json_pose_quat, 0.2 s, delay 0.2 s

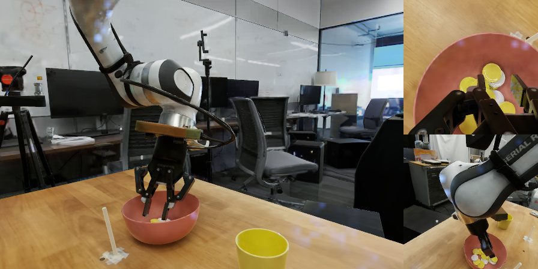R 519 103 56, -45 -24 -86, -65 75 13, 39. Camera 270 -352 296, 63 76 -14, 77 -64 -2
{"arm": {"position": [0.519, 0.103, 0.056], "rotation": [0.263, 0.352, -0.898, 0.030], "gripper": 0.039}}

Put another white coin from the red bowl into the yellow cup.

{"arm": {"position": [0.518, 0.103, 0.055], "rotation": [0.264, 0.347, -0.899, 0.034]}}
